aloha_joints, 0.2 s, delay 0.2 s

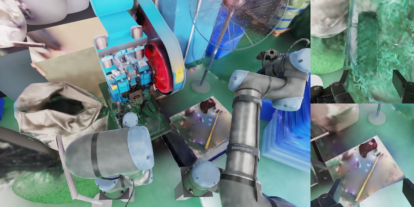R joints -110 -67 -106 -70 99 -18, 373 -463 485, 48 -1 -87, -2 -100 0, 87. L joints -82 -86 -158 -8 98 -23, 329 180 79, 28 18 -94, 52 -85 -1, 65. Camera -158 22 1089, 57 -3 -82, -3 -100 1
[-1.427, -1.501, -2.756, -0.137, 1.710, -0.395, 0.75, -1.917, -1.163, -1.843, -1.219, 1.732, -0.307, 1.00]

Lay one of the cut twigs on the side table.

[-1.411, -1.519, -2.763, -0.108, 1.707, -0.379, 0.75, -1.917, -1.163, -1.843, -1.219, 1.732, -0.307, 1.00]
